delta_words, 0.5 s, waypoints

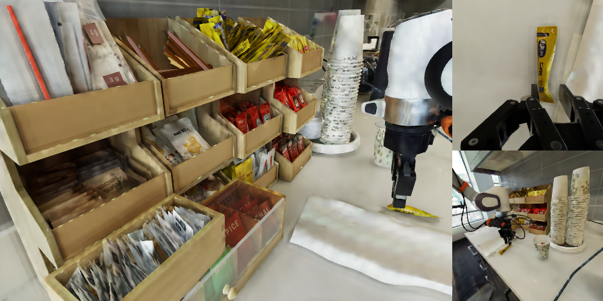R 351 338 479, 8 100 -4, -42 -1 -91, 33. Camera 375, -1 42 91, 100 2 0

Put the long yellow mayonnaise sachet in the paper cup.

R right 6 down 22 away 1 tipaway 1 ccw 1 tipleft 1 open 1
